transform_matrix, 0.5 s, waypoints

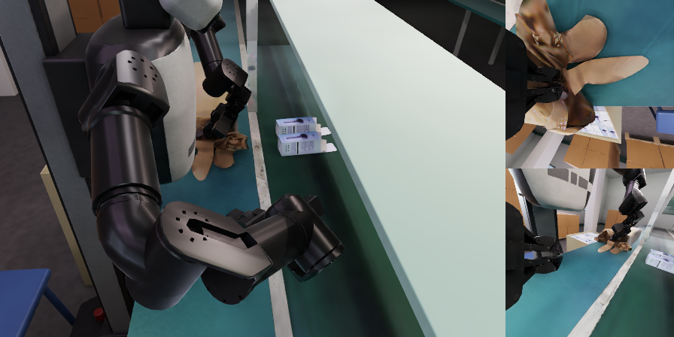R 175 -121 170, -42 78 -47, 39 -31 -87, 3. L 93 448 74, -51 38 -77, -79 16 59, 2. Camera 181 -809 818, 6 81 -58, 100 -7 0
right matrix: 0.818 0.392 -0.420 0.175 0.548 -0.312 0.776 -0.121 0.173 -0.865 -0.470 0.170; gripper: 0.003
left matrix: -0.346 -0.789 -0.507 0.093 -0.912 0.156 0.379 0.448 -0.220 0.594 -0.774 0.074; gripper: 0.002

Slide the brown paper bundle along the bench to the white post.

right matrix: 0.819 0.392 -0.420 0.175 0.548 -0.313 0.776 -0.121 0.173 -0.865 -0.471 0.169
left matrix: -0.326 -0.794 -0.514 0.097 -0.912 0.119 0.394 0.465 -0.251 0.596 -0.762 0.075; gripper: 0.004
